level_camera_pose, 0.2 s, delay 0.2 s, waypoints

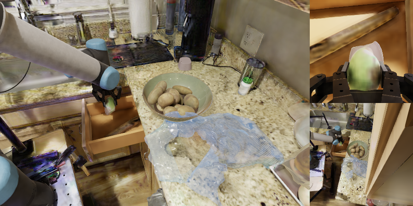R -217 614 622, 4 99 -14, -98 1 -21, 38. Camera 606, 0 70 71, 100 0 0
R446653406504599486402501479038

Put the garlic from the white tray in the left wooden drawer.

R441671407502599490402500482000
